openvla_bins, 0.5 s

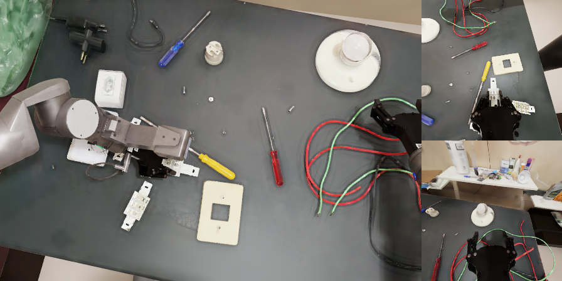R 342 -63 874, -2 -63 78, 100 -1 1, 70. L -75 44 934, 55 34 76, -26 94 -24, 26. Camera 986, 0 -24 -97

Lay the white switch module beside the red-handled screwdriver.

128 128 128 128 128 128 255 179 113 132 128 127 127 45
